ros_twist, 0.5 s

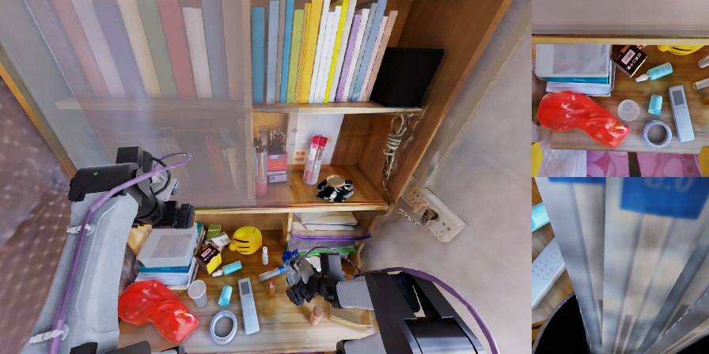R 254 -123 170, 48 52 -70, 71 -70 -3, 76. L 276 257 475, 47 2 -88, 0 -100 -2, 93. Camera -83 21 872, 82 -5 -57, -4 -100 3

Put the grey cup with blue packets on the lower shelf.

right_twist: {linear: {x: -0.001, y: 0.001, z: -0.004}, angular: {x: 0.00, y: 0.01, z: 0.00}}
right_gripper: {position: 0.064}
left_twist: {linear: {x: 0.000, y: 0.000, z: 0.000}, angular: {x: 0.00, y: 0.00, z: 0.00}}
left_gripper: {position: 0.093}
